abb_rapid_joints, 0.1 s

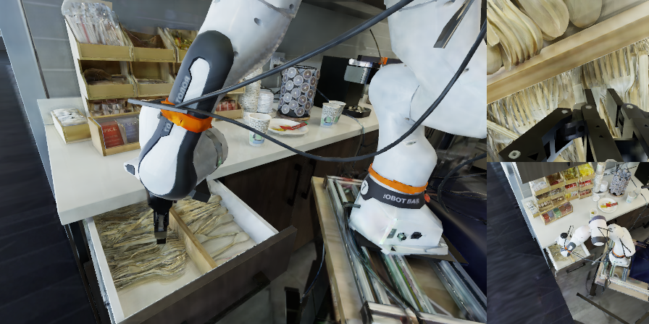R joints 30 36 -15 -127 34 165 -38, 530 101 -96, 6 2 -100, -40 92 -1, 19. Camera 301 515 361, 9 -89 -46, -98 -15 9
MoveAbsJ [30.1,36.0,-15.0,-127.2,33.5,164.9,-38.0], vmax, fine, tool0;
g_MoveTo 18.7;

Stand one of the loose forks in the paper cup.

MoveAbsJ [30.1,36.6,-14.8,-126.8,34.0,165.6,-38.6], vmax, fine, tool0;
